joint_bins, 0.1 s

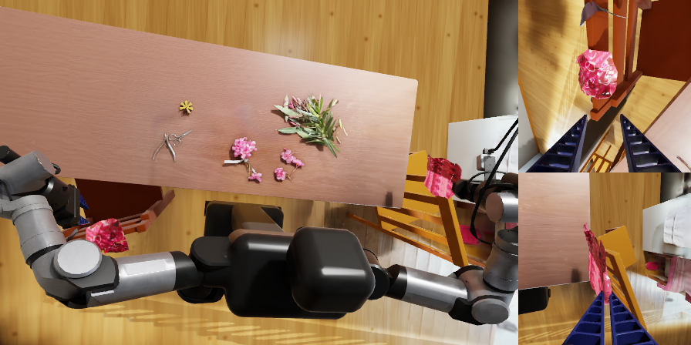R joints -103 -119 68 -101 -95 106 -86, 269 -542 339, 19 -31 -93, 4 -95 32, 9. L joints -39 120 -74 -74 126 93 19, 56 584 167, -48 -17 -86, 82 28 -51, 45. Camera 276 234 1141, -4 -17 -98, 11 -98 16

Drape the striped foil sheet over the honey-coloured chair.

127 123 127 128 133 130 111 0 128 128 128 128 128 128 128 112
